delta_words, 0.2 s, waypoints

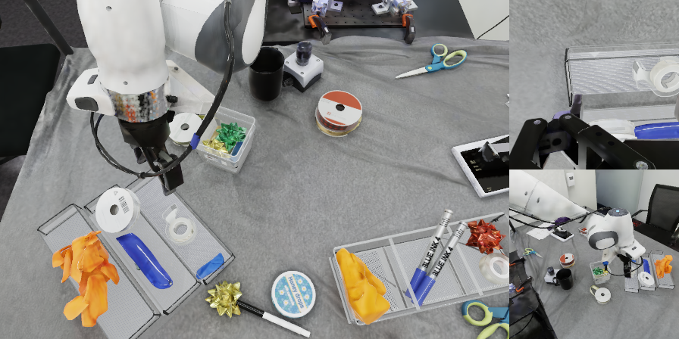R -188 529 262, -11 97 -21, 66 -8 -75, 88. Camera 634, -2 89 46, 100 2 0

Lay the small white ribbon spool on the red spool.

R left 8 down 35 away 100 tipaway 6 cw 18 tipright 6 close 1
